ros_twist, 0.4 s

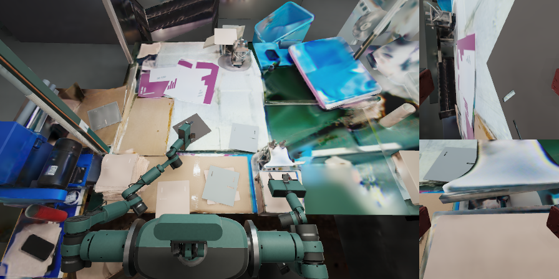R 322 -420 203, 79 0 -61, -1 -100 -2, 86. L 675 60 74, 83 -37 -43, -44 4 -89, 86. Camera 18 -36 1186, 46 -2 -89, 1 -100 2

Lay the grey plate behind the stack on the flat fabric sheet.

right_twist: {linear: {x: 0.000, y: 0.000, z: 0.000}, angular: {x: 0.00, y: 0.00, z: 0.00}}
right_gripper: {position: 0.086}
left_twist: {linear: {x: 0.030, y: -0.008, z: -0.002}, angular: {x: -0.01, y: 0.08, z: -0.07}}
left_gripper: {position: 0.086}
